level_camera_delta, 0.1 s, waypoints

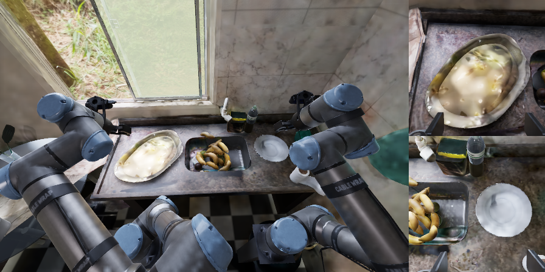R 357 542 484, -3 90 43, 100 0 5, 88. L -375 538 458, 0 89 46, 100 -3 5, 88. Camera 1060, -1 77 64, 100 1 0

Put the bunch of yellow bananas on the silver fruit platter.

L514532553499489487500
